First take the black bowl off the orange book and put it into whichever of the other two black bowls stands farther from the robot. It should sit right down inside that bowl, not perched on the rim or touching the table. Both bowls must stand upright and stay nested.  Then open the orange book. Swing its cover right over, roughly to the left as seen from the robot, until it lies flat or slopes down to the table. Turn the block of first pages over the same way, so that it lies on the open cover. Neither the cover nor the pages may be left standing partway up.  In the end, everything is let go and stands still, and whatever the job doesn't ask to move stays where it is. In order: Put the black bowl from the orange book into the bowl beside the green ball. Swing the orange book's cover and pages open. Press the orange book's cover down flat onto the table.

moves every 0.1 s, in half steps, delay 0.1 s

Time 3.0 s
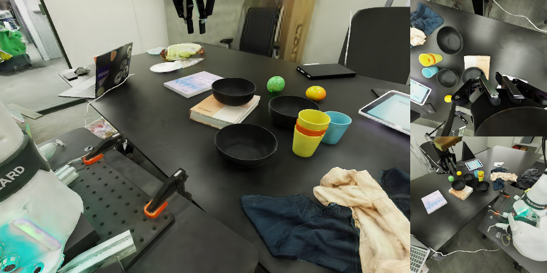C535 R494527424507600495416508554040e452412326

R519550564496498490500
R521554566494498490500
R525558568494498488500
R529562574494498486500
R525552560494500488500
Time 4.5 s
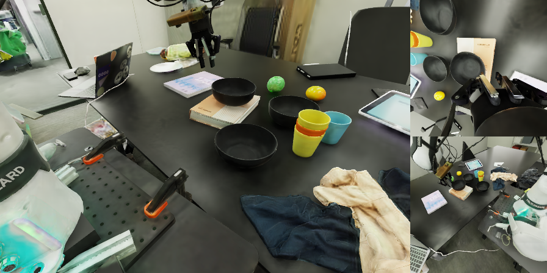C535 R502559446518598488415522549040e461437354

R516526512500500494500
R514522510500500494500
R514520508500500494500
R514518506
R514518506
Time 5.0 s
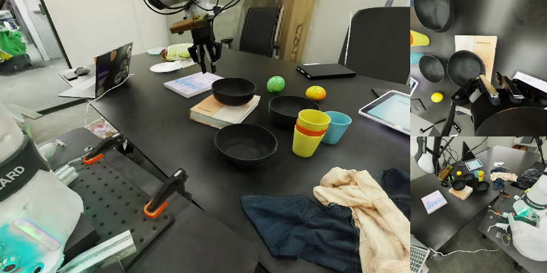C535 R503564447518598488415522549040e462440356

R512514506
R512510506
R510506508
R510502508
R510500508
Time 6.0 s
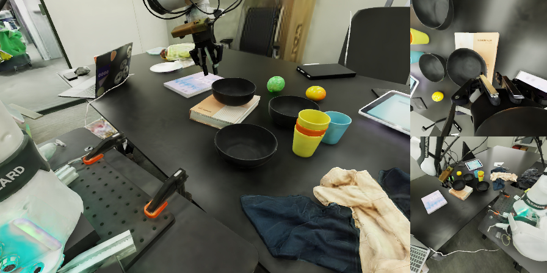C535 R504566448521597488416524549040e462442357

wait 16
R504508496
R506518496
R512530496
R514540496
R516542498
R518538504
R516528510
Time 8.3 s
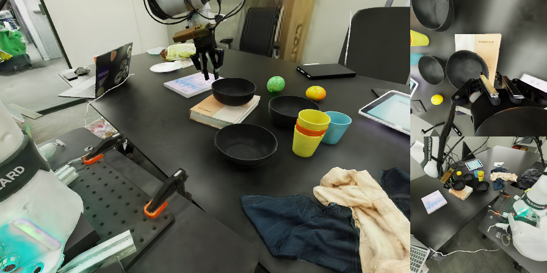C535 R505571445521597485416525549040e463444358

R514524514
R514522514
R514524514
R516526512
R516526512
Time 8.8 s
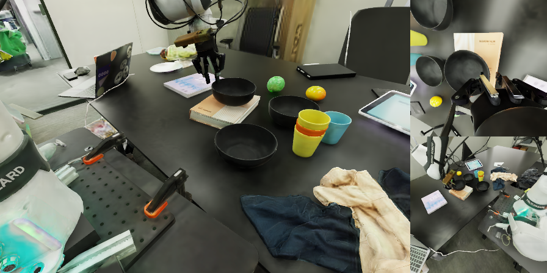C535 R506574445521597485416525549040e463446359

R514520514
R512514514
R510510514
R510508514
R508508514
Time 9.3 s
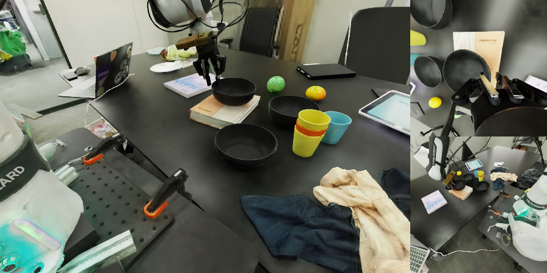C535 R507576445521597485416525549040e464447360

R508508510
R506508506
R502504504
hold
hold
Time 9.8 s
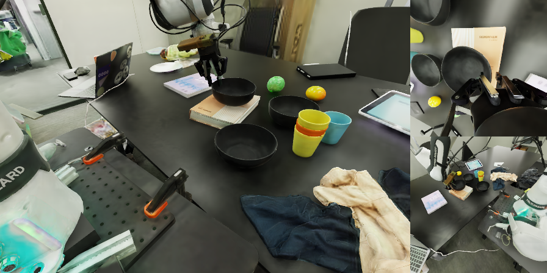C535 R509577446521597488416524549040e465448360

hold
hold
hold
hold
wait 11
R500498498500500500460
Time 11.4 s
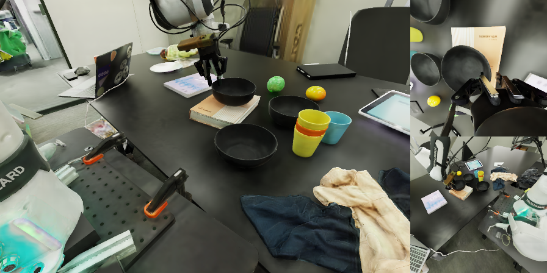C535 R509577447521597488416524549040e465448360

R500498498500500500460
R500500496500500500464
R500500498500500500474
R500498498500500500483
R500498498500500500493
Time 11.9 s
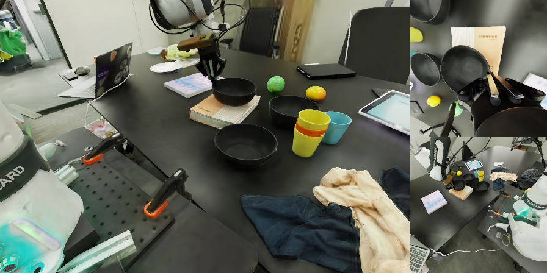C535 R509577447521597488416524549005e465448360

R500500498
R500500498
R500498498
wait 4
R500484498
R500472498
R504442496
R510418492
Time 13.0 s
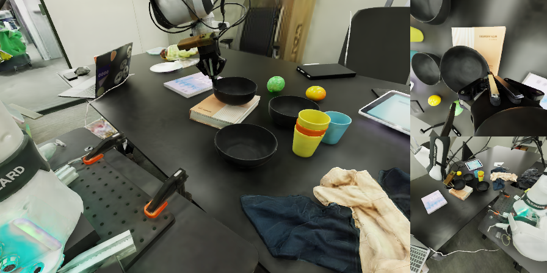C535 R509575447521597488416524549003e465447359

R534418477
R553430465
R559450461
R569476457
R571492457
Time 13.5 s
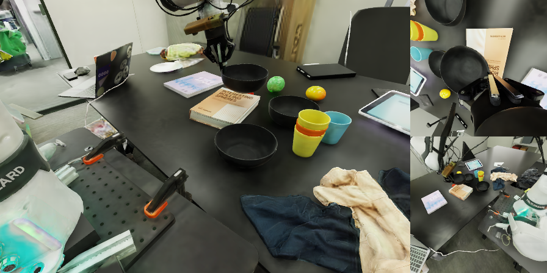C535 R518563444523597489416526548003e466441355

R571500459
R575502463
R579502465
R580502471
R582502475
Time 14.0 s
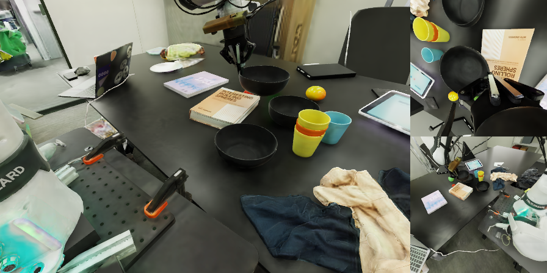C535 R533562434522597486416526548003e472440351

R586502479
R586502483
R562504497
R556508501
R550514507
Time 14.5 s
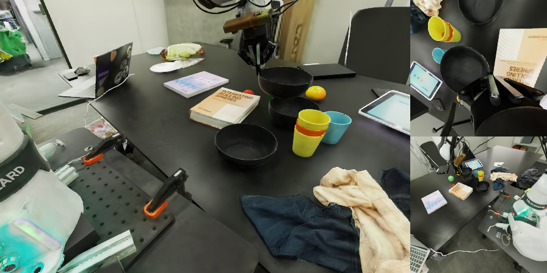C535 R547561426522597486416526548003e476440348

R550516507
R550518509
R546518509
R536516515
R530518518
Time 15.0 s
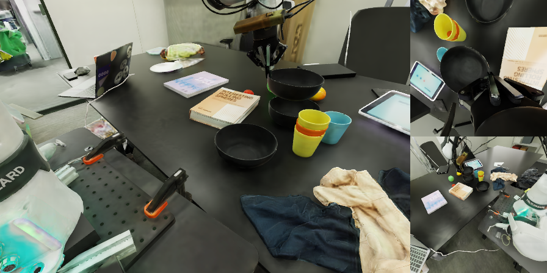C535 R554561423521597486416526548003e479442347

R526518520
R526522518
R528522518
R530524516
R526522518
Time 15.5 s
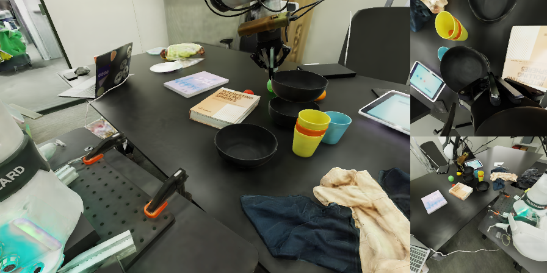C535 R557563422521597486416525548003e480443347

R522518520
R518514522
R514512522
R514512522
R512512522
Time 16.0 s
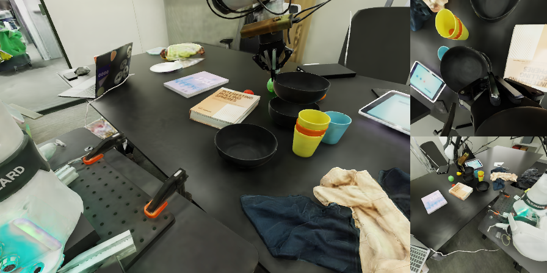C535 R558564422521597486416525548003e481444347

R512510518
R508508514
R504504508
R500500504
R498498502
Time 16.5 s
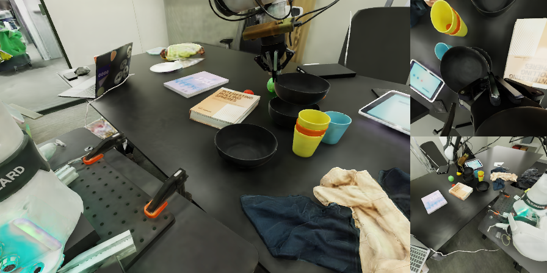C535 R560565424521597488416524549003e482447348

R498496500
R498498498
R498498496
R498498496
R498498496
R498498496
R498498496
R498498496
R496498496
R496500496
R496500496
R496500496
R496498496
R496500496
R496498496
R498498498
R498498498
R498496498
R498508498
R498520500
R498542502
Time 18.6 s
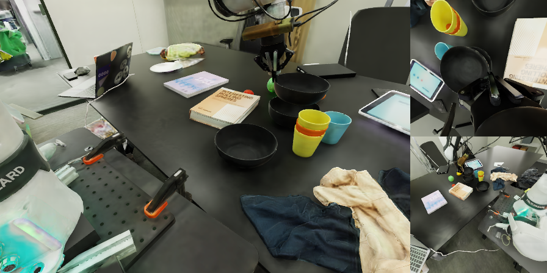C535 R560566424521597488416524548003e482447349

R498560506
R502556510
R506560514
R510556516
R512552518
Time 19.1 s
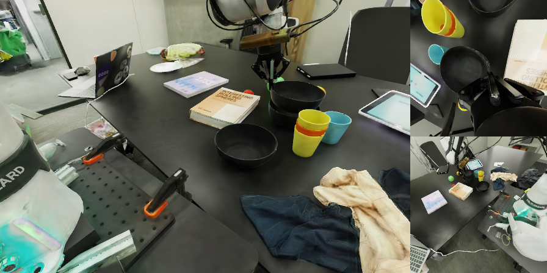C535 R558573423519597487415523548003e483450350

R514546520
R514536520504502496497
R516530522504502496497
R518528522504502494497
R518530522504502494497
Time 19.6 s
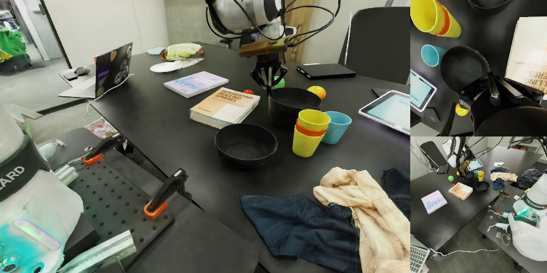C535 R557578422519597487415523548003e483453351

R516534522
R516538522
R516534520
R516528520
R516520520
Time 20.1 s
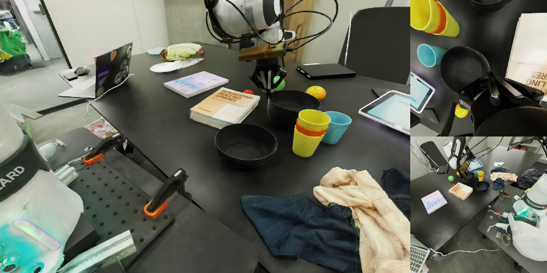C535 R557581423519597487415523548003e484454351

R516516520
R516514520
R514514518
R512512512
R508508506
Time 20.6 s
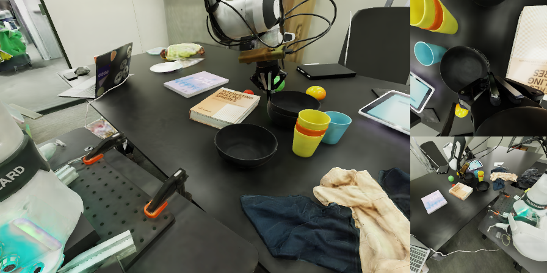C535 R558583425520597488416524549003e484457352

R506502502
R504498500
R502498496
R498498496
R498498496
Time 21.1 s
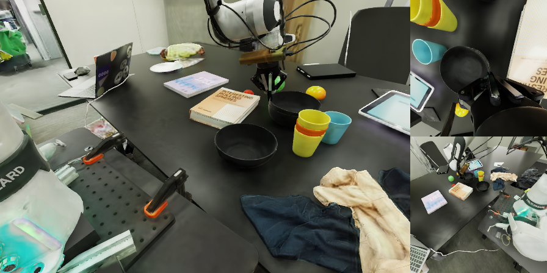C535 R559584426521597488416524549003e484458353

R498498496
R498498496
R498498496
R498498496
R498498496
R496498496
R496498496
R496498496
R496498496
R496498496
R496498496
R496498496
R496498496
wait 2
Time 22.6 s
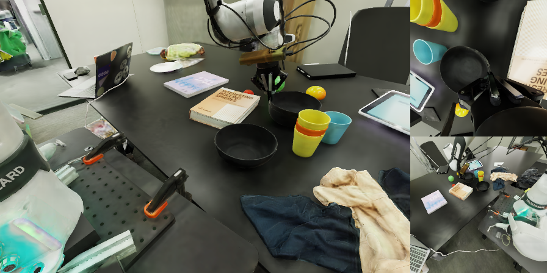C535 R559584425521597488416524549003e484458353

hold
hold
hold
R502498504500500500540
R502498504500500500540
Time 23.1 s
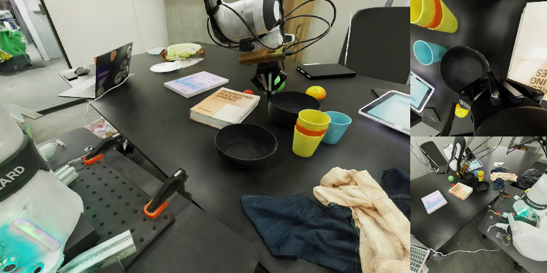C535 R559583425521597488416524549005e484457353

R498484504500500500540
R494472506500500502540
R484440508500500502540
R474416508498500502540
R458408501498500504540
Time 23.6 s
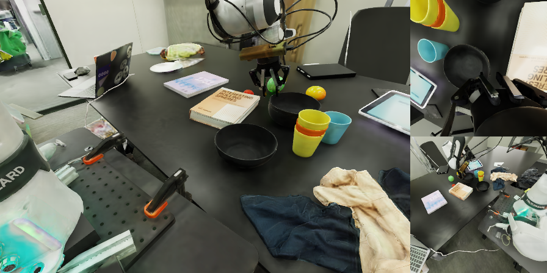C535 R559578426522597489416525549048e483455352

R446412495500500508537
R440438485508502522528
R440462479515502534519
R440480475521502546510
R444490473525502550500
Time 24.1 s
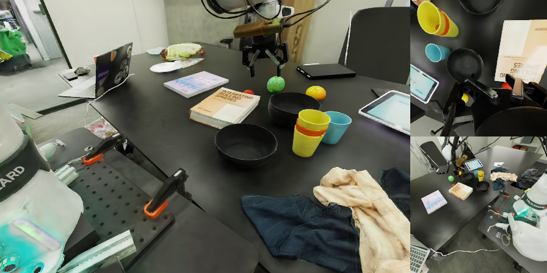C535 R551565427515599493415516551089e481444347

R444494473529500552500
R440496477531500552500
R436498479531500552500
R434496481531500550500
R436496485531500550500
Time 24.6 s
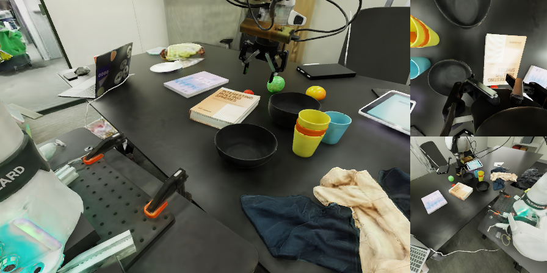C535 R542564422485599509417483552090e488439336

R440496487533500549500
R446500489533502549500
R454504493535502549500
R460516497533502545500
R466526503533504541500
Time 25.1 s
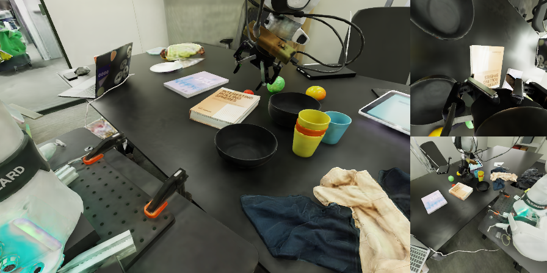C535 R531565417459588524426452548090e494440327

R474542508526504530500
R482548514520504520500
R488548518514502512500
R494542522512502508500
R504530524512504504500
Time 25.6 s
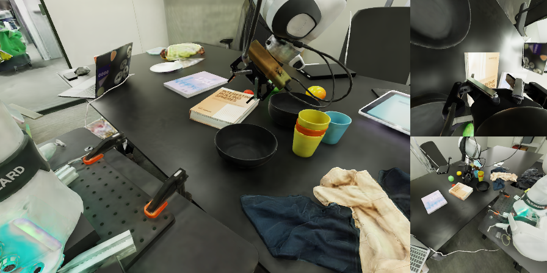C535 R524572414446579530434439544090e500445323

R512526524512504502500
R516522524510506502500
R516522524510506502500
R518524526510506502500
R518526526510504502500
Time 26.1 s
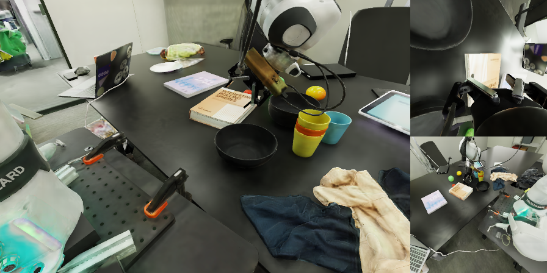C535 R523576414446578530435438543090e502448323

R520528526510504500500
R522524526510504500500
R522518526510504500500
R522514526510504500500
R524510526510504500500
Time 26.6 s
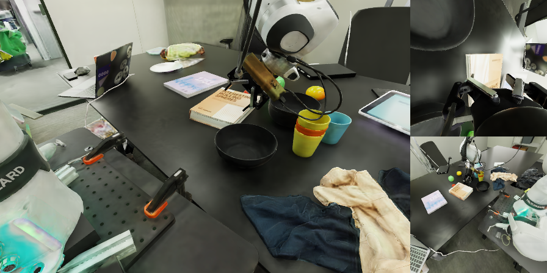C535 R522579414446578531435438543090e502449324

R524510526510504500500
R522510526508504500500
R518510522508504502500
R512508516
R508506508
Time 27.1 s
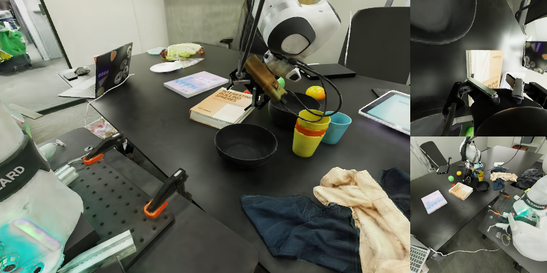C535 R525580416446577534436436542090e503451324

R504504502
hold
R498496496
R498496496
R498496494
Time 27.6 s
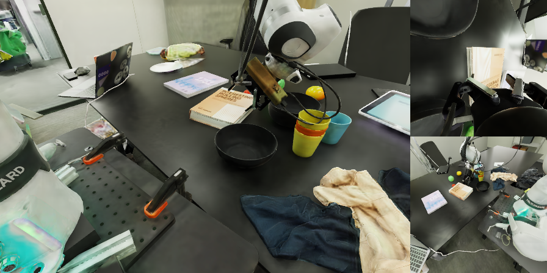C535 R526581418446576536436435541090e504453325

R498496494
R498496494
R498494496
R498494496
R496494496
R496494496
R496496496
R496496496
R496498496
R496500496
R496500496
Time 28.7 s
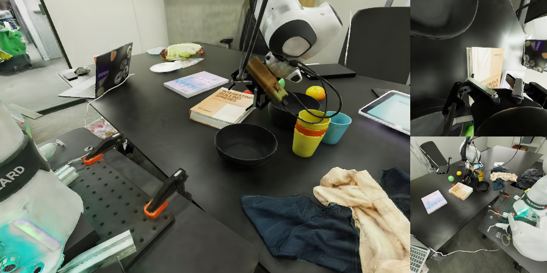C535 R526580417446576535436435541090e504453325

R498500496
R498500498
hold
hold
hold
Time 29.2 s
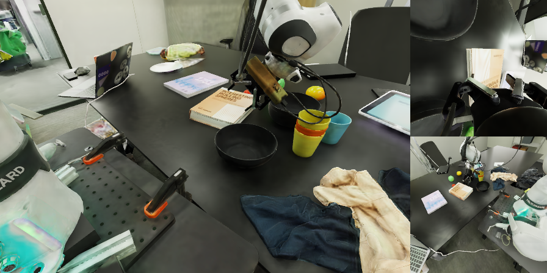C535 R525580417446576535436435541090e504453325

hold
R504522504500502500500
R506544506
R506564506
R506580512
R508568518
R508552524
R502532530
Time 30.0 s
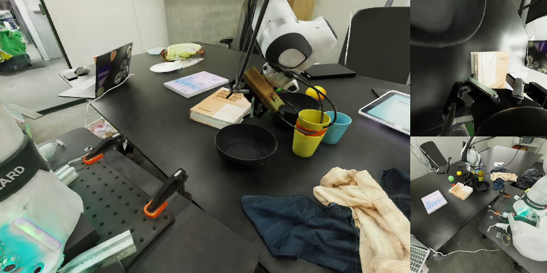C535 R524588415445576534437435543090e504456326

R499518534
R495512534
R493508534
R494500530
R496492526
